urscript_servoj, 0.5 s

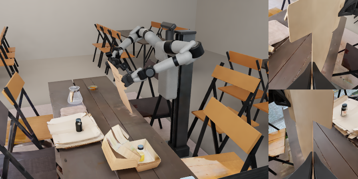R joints -42 92 -53 -132 72 4 -39, 381 -113 285, 27 89 -37, 88 -38 -27, 1. L joints -31 100 -41 -136 75 2 -39, 382 129 282, 29 -88 -38, -87 -40 28, 1. Camera 882 1695 821, -33 -88 -34, -94 35 0
servoj([-0.7313, 1.6077, -0.9219, -2.3021, 1.2513, 0.0723, -0.6728]) # right
rq_move(251) # right
servoj([-0.5340, 1.7426, -0.7147, -2.3721, 1.3122, 0.0428, -0.6812]) # left
rq_move(251) # left

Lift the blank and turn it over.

servoj([-0.7855, 1.2192, -0.8099, -1.9542, 1.3890, 0.6283, -0.6948]) # right
rq_move(255) # right
servoj([-0.7121, 1.2839, -0.7217, -1.9828, 1.3904, 0.6322, -0.7170]) # left
rq_move(255) # left
